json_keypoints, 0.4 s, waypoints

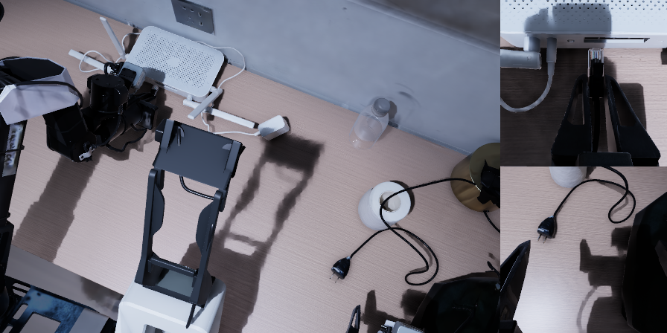R 131 -335 184, 80 -2 -60, -1 -100 3, 101. L 432 234 32, 74 -10 -67, -9 -99 4, 11. Camera 72 -117 1007, 28 9 -96, 32 -95 0
{"right": {"points": [34.5, -332.1, 256.3, 131.1, -274.5, 182.8, 129.9, -395.5, 186.1]}, "left": {"points": [343.7, 245.0, 112.3, 430.7, 218.1, 32.7, 433.7, 249.0, 31.5]}}

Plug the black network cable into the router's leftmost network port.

{"left": {"points": [345.8, 247.0, 110.6, 433.0, 225.7, 30.3, 435.0, 245.6, 29.6]}}
